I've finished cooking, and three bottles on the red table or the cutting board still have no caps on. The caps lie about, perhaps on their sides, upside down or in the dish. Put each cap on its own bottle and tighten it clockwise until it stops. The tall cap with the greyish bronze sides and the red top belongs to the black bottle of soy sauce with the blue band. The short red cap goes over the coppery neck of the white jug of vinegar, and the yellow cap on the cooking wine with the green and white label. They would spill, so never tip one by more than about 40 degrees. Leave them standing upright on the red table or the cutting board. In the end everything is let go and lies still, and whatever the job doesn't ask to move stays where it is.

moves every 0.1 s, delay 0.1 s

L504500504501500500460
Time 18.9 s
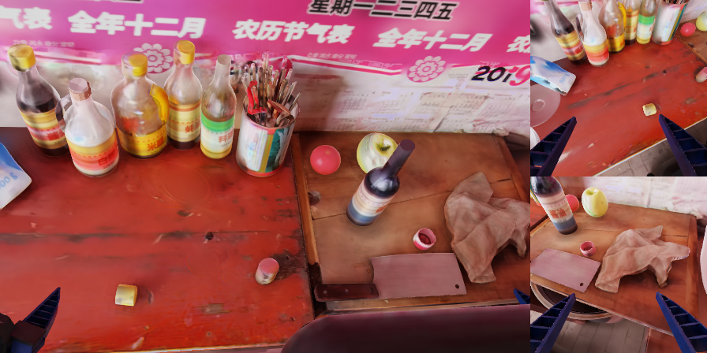C556 R645680324461557572589505545102e641620218 L443653305526558577595498469102e468628205

L508500509501500500460
L512500512501501499460e495492495
L512499512502501499472e493490493
L512502508500501499484
L512501509501501499494
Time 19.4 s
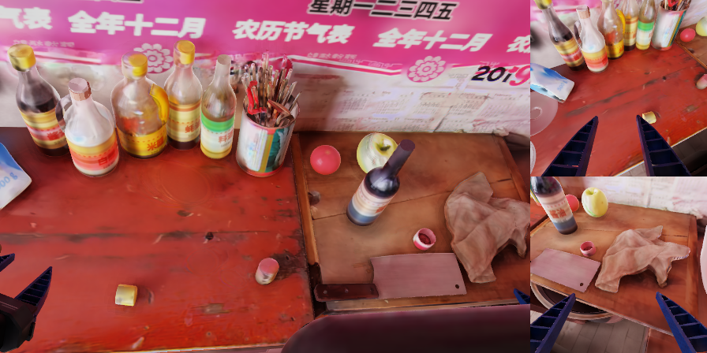C556 R645680324461557572589505545102e641620218 L447653310526556578595498470043e467626204

L512500511
L509500508
L509500508501500500500e498498499
L510500510502500499500e499500500
L512501510
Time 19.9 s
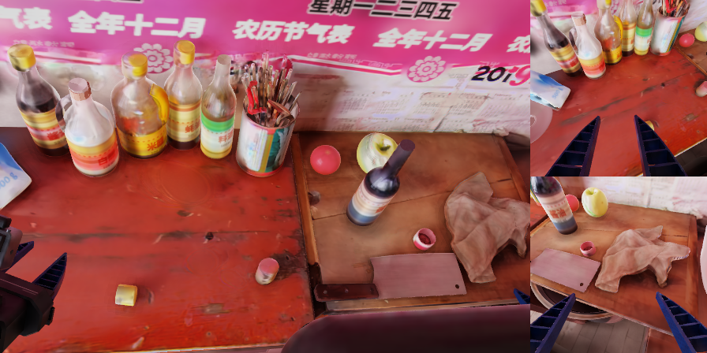C556 R645680324461557572589505545102e641620218 L451652314527554580595498469042e467627205

L511500511501501499500
L512499512502501500500
L512500512
L513500512502500499500
L509500508
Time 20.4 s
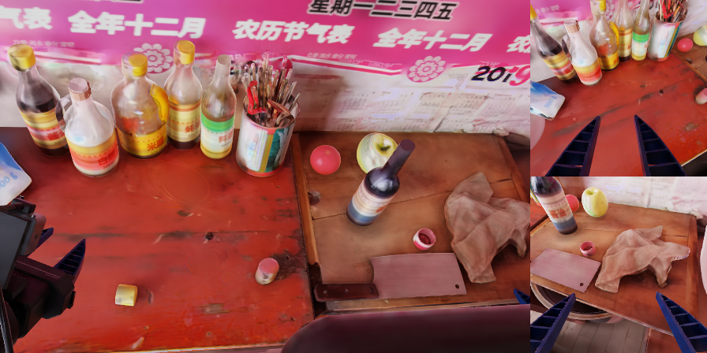C556 R645680324461557572589505545102e641620218 L456652320527552581595499469042e467629208

L508500507
L510499510501501499500
L512499512502501499500
L512499512
L512499511502501499500
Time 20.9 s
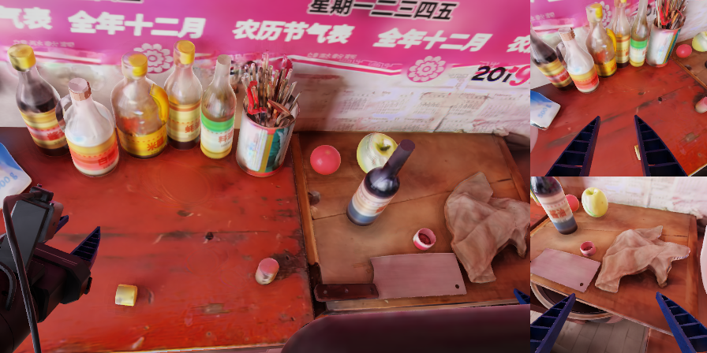C556 R645680324461557572589505545102e641620218 L460652325528551582595498469042e468632210

L512499512
L511501512502500499500
L509500508
L509499507
L510499510501501500500
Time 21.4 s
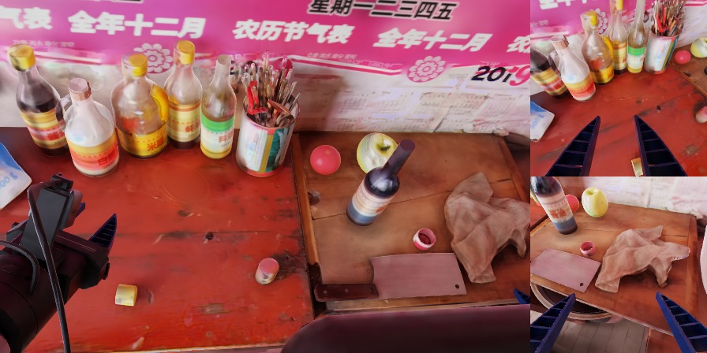C556 R645680324461557572589505545102e641620218 L464652330528548583595498469042e469634214

L512499512502501500500
L512499512502501499500
L512499512
L511500512502500499500
L511500512
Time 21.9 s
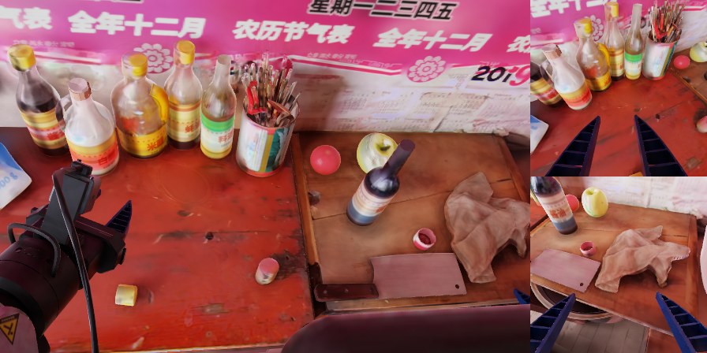C556 R645680324461557572589505545102e641620218 L469652336529546584595499468042e469637218

L508500508
L508500508501501499500
L510500510502501499500
L511500512
L511500512502500499500e498502507
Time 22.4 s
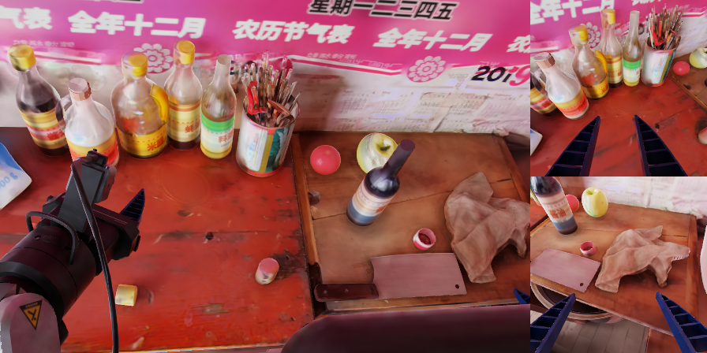C556 R645680324461557572589505545102e641620218 L472652341530544585595499467042e471639221

L511500512e498501506
L511502510
L511500512501501499500
L508500508
L508501508501501500500
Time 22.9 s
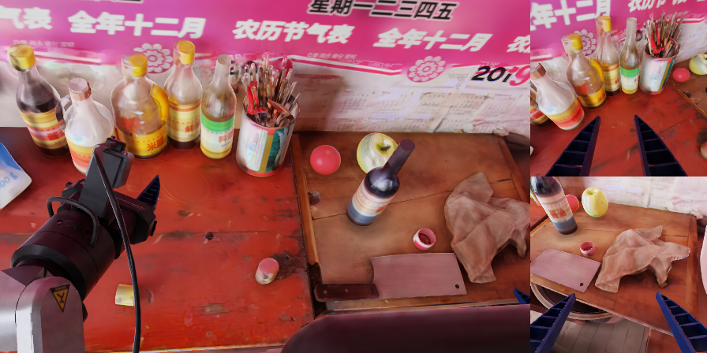C556 R645680324461557572589505545102e641620218 L477652346530541586594499467042e471640225

L509501510502501500500
L511500512
L511501512501500499500e498501508
L512500512e497501507
L511501511501501499500
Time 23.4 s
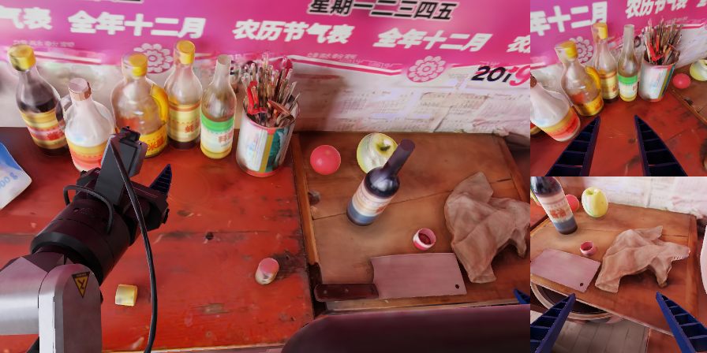C556 R645680324461557572589505545102e641620218 L481652352531539587594499467042e471642229

L510500512
L507501508501500499500
L508500508502500499500
L509501510e498500507
L511501512501501500500e496500509
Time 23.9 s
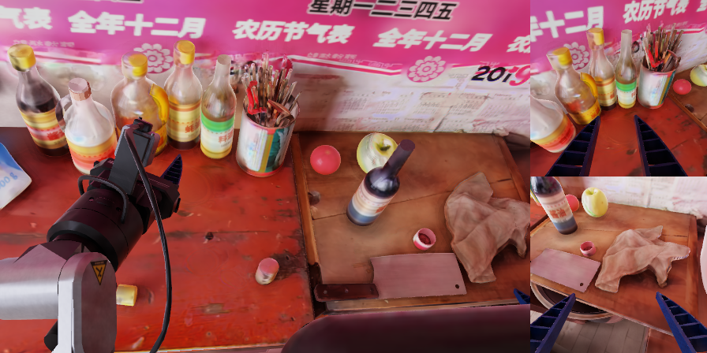C556 R645680324461557572589505545102e641620218 L484652357531536588594499467042e472643233

L511501512502501500500
L510500512
L511501512
L511500513501501499500
L508500508e495499506
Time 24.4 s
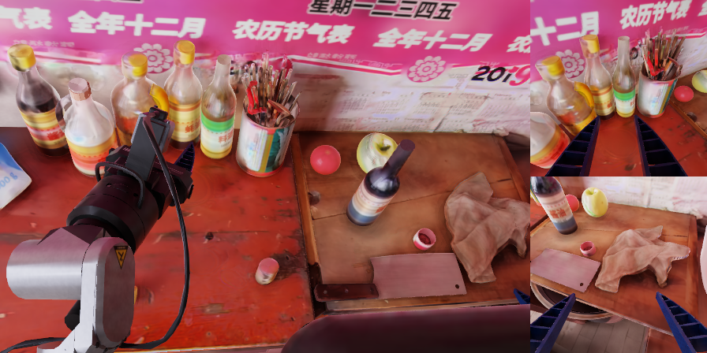C556 R645680324461557572589505545102e641620218 L488652364532534588594499466042e472644238

L507501508501501500500e494498505
L508502510501501501500
L510501512502501500500
L510500513
L510501513501500499500
